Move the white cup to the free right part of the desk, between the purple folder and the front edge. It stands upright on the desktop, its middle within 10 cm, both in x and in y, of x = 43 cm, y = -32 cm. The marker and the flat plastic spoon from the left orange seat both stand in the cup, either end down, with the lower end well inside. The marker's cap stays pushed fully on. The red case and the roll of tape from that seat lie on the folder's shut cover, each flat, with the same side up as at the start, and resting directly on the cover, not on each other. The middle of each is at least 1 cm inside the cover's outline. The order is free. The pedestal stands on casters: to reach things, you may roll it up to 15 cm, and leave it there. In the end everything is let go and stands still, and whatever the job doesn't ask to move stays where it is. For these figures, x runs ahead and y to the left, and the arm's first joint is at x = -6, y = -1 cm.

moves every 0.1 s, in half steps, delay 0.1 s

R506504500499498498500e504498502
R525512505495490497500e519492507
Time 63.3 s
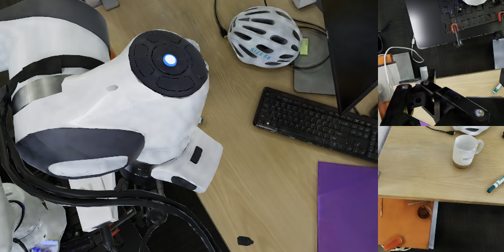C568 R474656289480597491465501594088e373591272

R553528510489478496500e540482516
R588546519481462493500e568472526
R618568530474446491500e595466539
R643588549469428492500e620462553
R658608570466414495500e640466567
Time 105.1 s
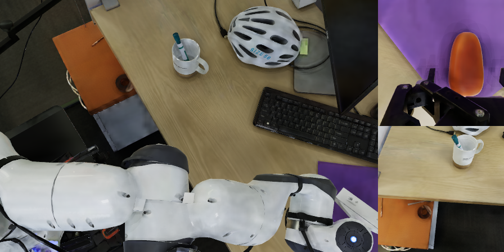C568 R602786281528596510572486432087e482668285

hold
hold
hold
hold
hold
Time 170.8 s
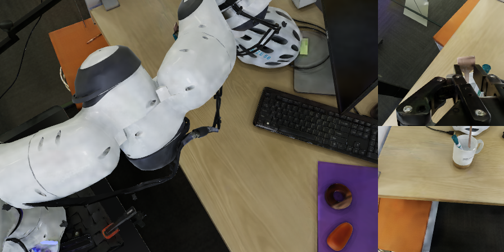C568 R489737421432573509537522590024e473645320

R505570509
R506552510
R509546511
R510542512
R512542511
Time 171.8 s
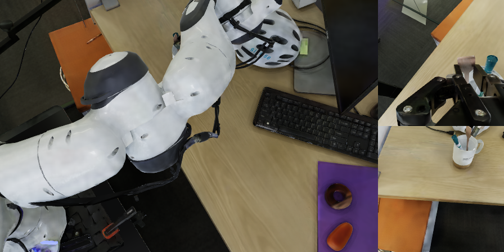C568 R488748421432573510537522590024e474651321

R510532512
R512528511
R512524511
R512520511
R512512508
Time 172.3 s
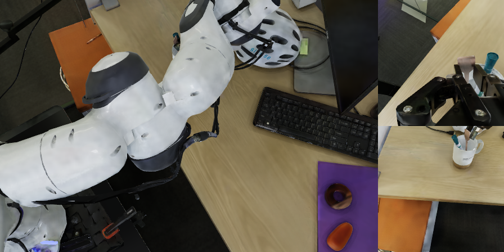C568 R488751422433574508536522591024e474653322

R511504504
R509496498
R506492495
R500492494
R497494497
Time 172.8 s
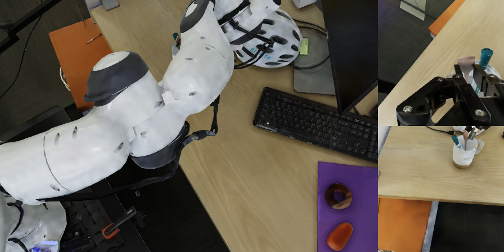C568 R490752422434574509536522591024e473656324

R495498497
R496498498
R496498498
R496498498
R496498498
R496498498
R496498498
R496498498
R497498500
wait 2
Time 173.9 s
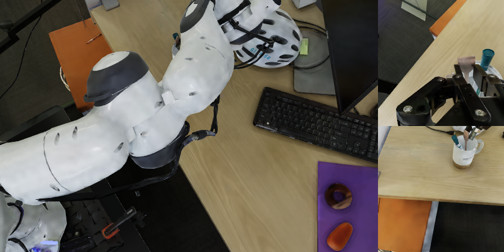C568 R489752422433574508536522591023e473655324

hold
R502498499500502500514
R502498499500502500513
R502498499500502500513
R502498499500502500507
hold
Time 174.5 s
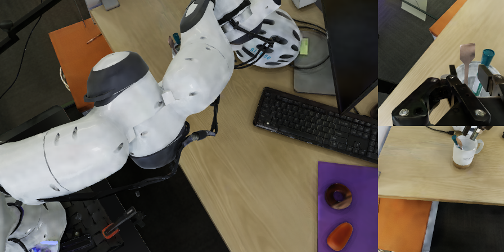C568 R489752422433574508536522591036e473655324

hold
hold
hold
hold
hold
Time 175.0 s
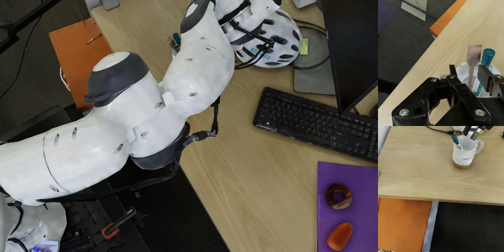C568 R489752422433574508536522591036e473655323

hold
R523484502500500497500
R544468502502498496500
R548470498507492483500
R543476489512482474500
R525494483514474464500
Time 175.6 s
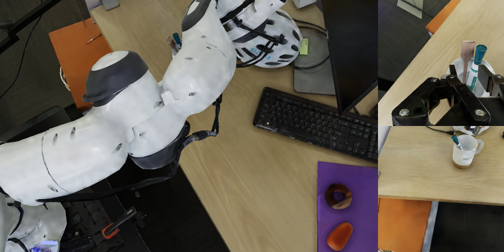C568 R495748423438577510537517591036e473652322

R510506478514470459500
R499514472513466457500
R494514466510464457500
R493512464509464455500
R494510466509464455500
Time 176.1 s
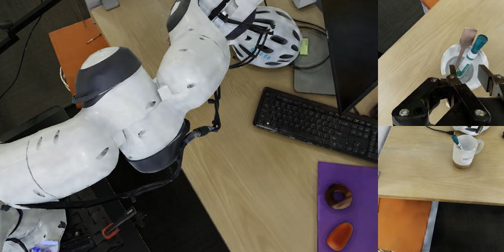C568 R496750421455589509525503597036e473643318

R497508466506462455500
R500506466506462455500
R504506468503462455500
R505506469502462453500
R506500476500470466500
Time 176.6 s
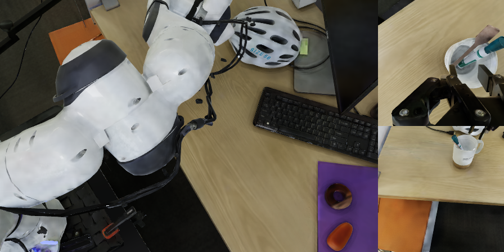C568 R495753417480598508504493600036e470631315

R506500479500470466500e476458502
R510498484499468462500
R511498491499476469500
R509496498497484479500
R511492504498492486500
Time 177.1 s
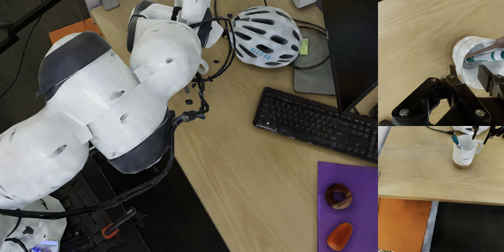C568 R494754413494600506488493599036e467626314

R515490511498496489500
R516490513499496490500
R515492514499496490500
R510494512499498493500
R509496511
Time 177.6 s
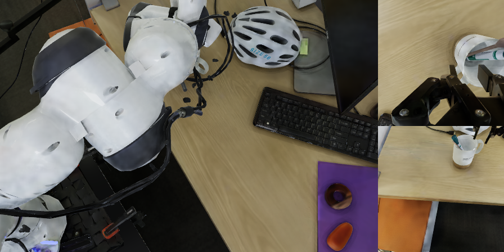C568 R495753413498600506485494599036e465624314

R507498508
R507500505
R504502502
R503504500
R500504500
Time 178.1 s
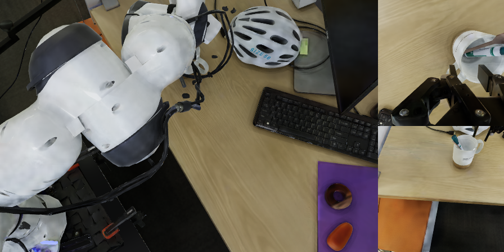C568 R496753414500600505485495599036e465623316

R498504501
R498504501
R497504503
R497504503
R497504503
R498504501
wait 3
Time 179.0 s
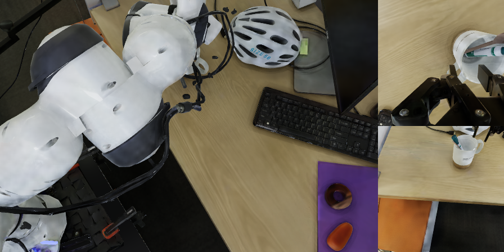C568 R496753414499600505486495599036e465624316

hold
hold
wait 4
R500520497
R499538496
R500540497
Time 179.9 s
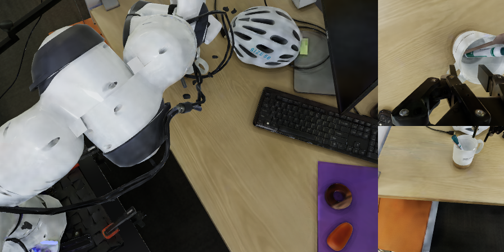C568 R495754414499600505485495599036e466625316

R502546499
R504544505
R505540509
R504530510
R504524510
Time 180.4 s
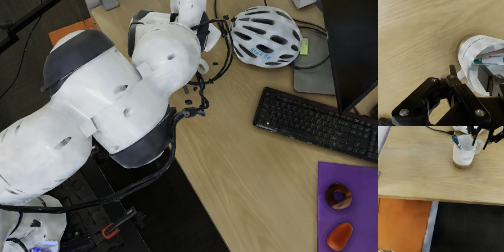C568 R495762412497600504484496599036e467629317

R505522509
R505522509
R505522509
R505524509
R505520509
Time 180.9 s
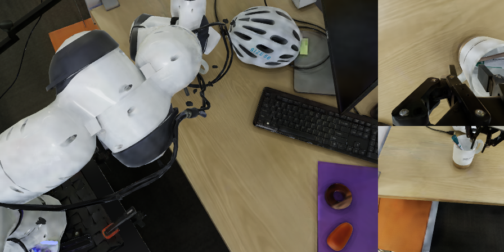C568 R495765412498600503484496599036e468631318

R505514509
R505508509
R505504509
R505504506
R504504505
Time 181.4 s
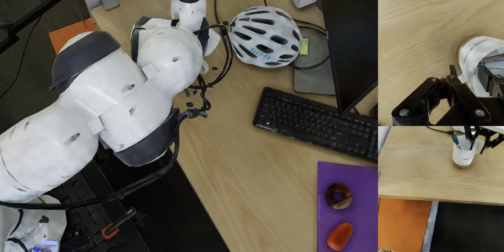C568 R495767413498600505485495599036e469632319

hold
hold
hold
hold
R500496497
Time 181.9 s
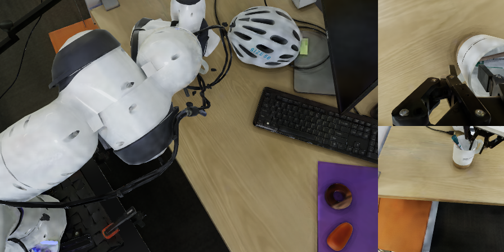C568 R495767414499600506486494599036e468633319

R500496497
R500496497
R500496497
R500496497
R500496497
R500496497499500498463
R500498497499500498463
R499498498499500498466
R497500497500500500475
R497500497500500500484
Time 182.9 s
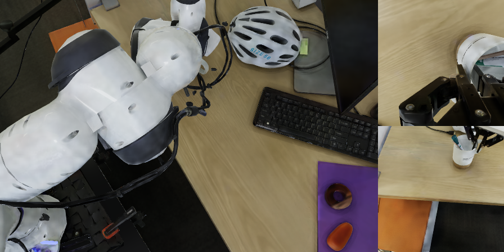C568 R496767414499600506486494599007e468632319

R497500497498500501492
R498500494498500501493
R498500494498500501493
R498500494
R498500494
R498500494
R498500494
R499474490
R501446486498504501493
R508430467498514501493
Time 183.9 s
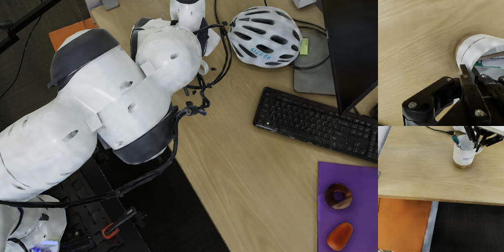C568 R496766413499600504486496599007e468630318

R516418454501524502493
R522432436501532502493
R523448422501538502493
R522466418501540502493
R519476421504542502493
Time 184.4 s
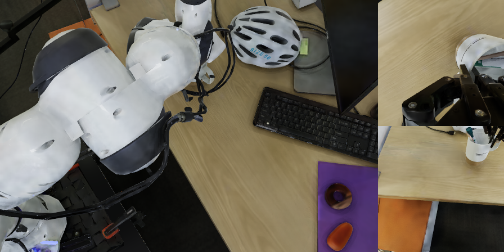C568 R501758399500600501504499600007e465622312

R522480425506542500493
R524480429507542499493
R526478430507542499493
R528476431509544498493
R528476431509544498493
